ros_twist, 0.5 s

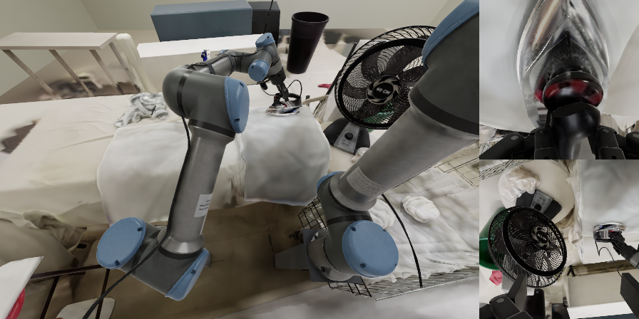R 261 -538 721, 47 3 -88, -3 100 2, 87. L 738 -224 130, 1 -48 -88, 97 22 -11, 31. Camera -49 3 660, 57 3 -82, 3 -100 -1

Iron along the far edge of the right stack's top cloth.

right_twist: {linear: {x: 0.000, y: 0.000, z: 0.000}, angular: {x: 0.00, y: 0.00, z: 0.00}}
right_gripper: {position: 0.088}
left_twist: {linear: {x: -0.008, y: 0.048, z: -0.001}, angular: {x: 0.00, y: 0.00, z: -0.07}}
left_gripper: {position: 0.000}
